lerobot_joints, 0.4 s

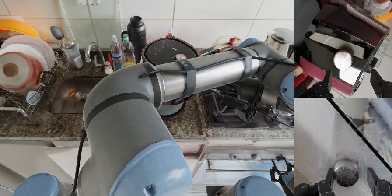R joints -162 -159 -118 -83 199 -50, 249 -676 -174, 100 -1 -1, 0 67 -74, 50. L joints -155 -128 -59 -129 150 104, 355 -223 293, 64 69 -35, -10 52 85, 58. Camera -110 -5 751, 64 1 -77, 1 -100 -1
{"right_j1.pos": -161.7, "right_j2.pos": -159.2, "right_j3.pos": -118.2, "right_j4.pos": -83.2, "right_j5.pos": 199.3, "right_j6.pos": -49.7, "right_grip.pos": 57, "left_j1.pos": -154.8, "left_j2.pos": -127.9, "left_j3.pos": -58.7, "left_j4.pos": -128.7, "left_j5.pos": 150.3, "left_j6.pos": 104.2, "left_grip.pos": 66}

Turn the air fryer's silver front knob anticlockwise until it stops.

{"right_j1.pos": -161.7, "right_j2.pos": -158.9, "right_j3.pos": -118.4, "right_j4.pos": -83.1, "right_j5.pos": 199.3, "right_j6.pos": -51.6, "right_grip.pos": 57, "left_j1.pos": -155.0, "left_j2.pos": -129.5, "left_j3.pos": -59.6, "left_j4.pos": -129.7, "left_j5.pos": 152.7, "left_j6.pos": 112.4, "left_grip.pos": 65}
